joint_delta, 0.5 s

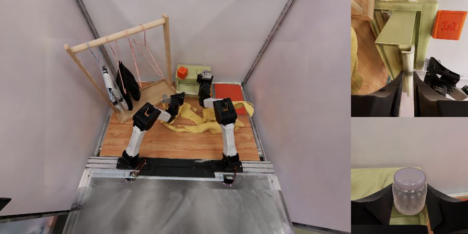R joints 18 134 86 64 27 -8, 630 -186 210, 95 -16 26, -17 -99 1, 56. L joints -38 129 69 55 -30 -92, 504 -18 127, 99 -13 -10, 9 -3 100, 17. Camera -195 11 954, 51 2 -86, 3 -100 -1

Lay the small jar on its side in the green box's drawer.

R502497500499501494459 L500500500500500500483
